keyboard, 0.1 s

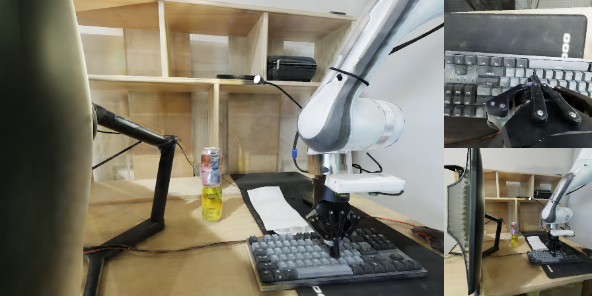R 251 296 376, 2 97 -24, -99 -1 -11, 0. Camera 339, 0 16 99, 100 0 0

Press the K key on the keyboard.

> r6
